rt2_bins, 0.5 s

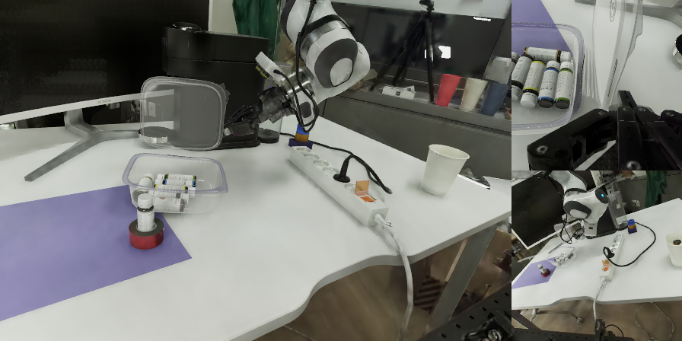R 674 -16 98, 32 77 -55, 92 -38 1, 0. Camera 54 282 335, 76 -50 -42, -50 -86 12

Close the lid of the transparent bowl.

0 87 146 132 128 128 128 254
